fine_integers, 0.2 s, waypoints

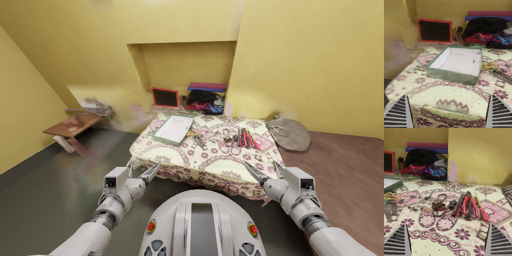R 336 -265 180, 93 -2 -36, -1 -100 3, 119. L 332 261 174, 93 1 -38, 1 -100 0, 119. Base. Camera 45 26 617, 78 3 -62, 2 -100 -2
33615,-26528,17978,25704,176,17599,11882,33194,26109,17409,-26031,-61,-17512,11909,0,0,0

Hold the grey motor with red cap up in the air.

33610,-26529,17969,25707,176,17595,11882,33188,26108,17396,-26035,-61,-17506,11909,844,605,-4
